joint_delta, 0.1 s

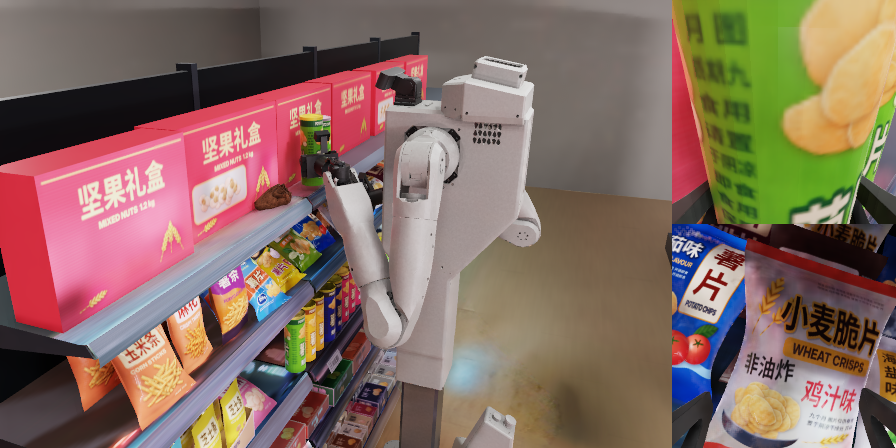R joints 42 -16 -4 149 3 -39 1, 364 -243 467, 93 2 -36, 13 -95 28, 89. L joints -2 21 -9 -154 36 54 5, 382 50 699, 71 -70 -1, -70 -71 2, 69. Camera -360 1677 1139, 35 -87 -34, -93 -38 0

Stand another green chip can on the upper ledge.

R500500500500500500500499 L514525475506512478459494
